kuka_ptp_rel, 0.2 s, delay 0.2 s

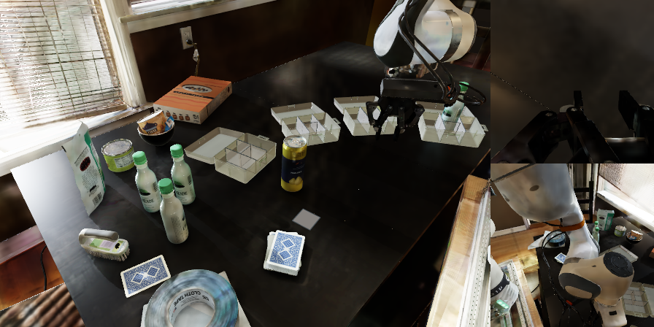R joints -42 17 0 -147 4 160 21, 320 -290 96, -2 5 -100, 91 41 0, 41. Camera 195 495 546, 49 -63 -60, -80 -60 -3

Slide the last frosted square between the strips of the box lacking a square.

PTP_REL {A1 2.52, A2 -1.34, A3 -0.04, A4 -2.35, A5 0.02, A6 1.07, A7 4.00}
GRIP(47.8)
